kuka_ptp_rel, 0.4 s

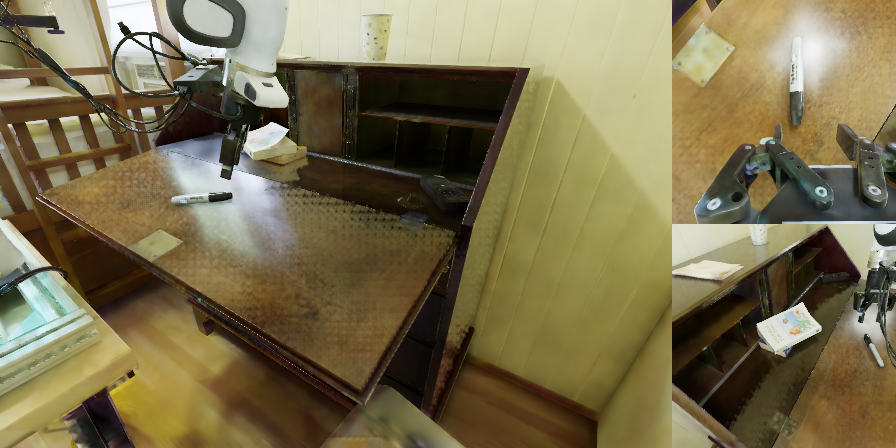R joints -26 7 1 -138 20 131 14, 409 -127 59, -11 34 -93, 80 59 12, 64. Camera -9 -693 285, 72 50 -47, 57 -82 1

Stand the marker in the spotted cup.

PTP_REL {A1 -0.04, A2 0.20, A3 0.06, A4 0.48, A5 0.04, A6 -0.35, A7 -0.01}
